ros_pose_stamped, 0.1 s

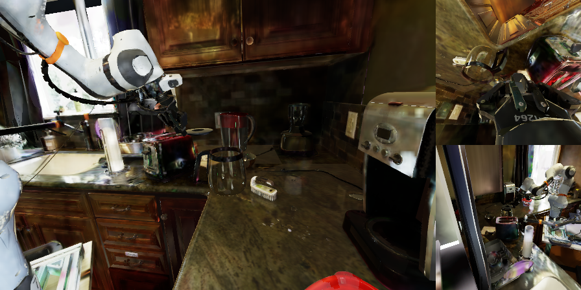R 459 240 604, 42 18 -89, -37 93 1, 26. Camera 229 -405 733, 50 82 -27, 84 -53 -6
pose: {position: {x: 0.4591, y: 0.2403, z: 0.6041}, orientation: {x: -0.181, y: 0.955, z: 0.051, w: 0.228}}
gripper: {position: 0.0257}

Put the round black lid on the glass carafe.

pose: {position: {x: 0.4789, y: 0.2387, z: 0.6128}, orientation: {x: -0.163, y: 0.953, z: 0.052, w: 0.248}}
gripper: {position: 0.0001}
